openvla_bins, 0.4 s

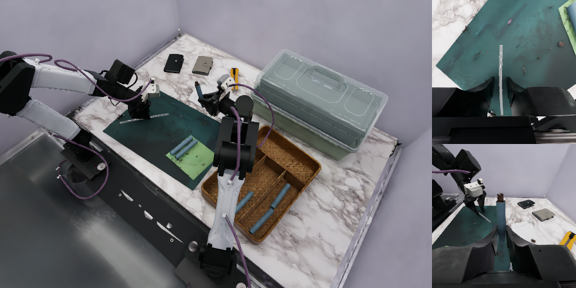R -49 -169 913, -81 -56 20, 58 -70 41, 17. L -275 -127 1007, 62 26 74, 23 85 -48, 28. Camera 831, 0 -52 -85

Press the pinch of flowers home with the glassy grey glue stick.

128 128 128 128 128 128 31 128 129 129 128 128 126 86
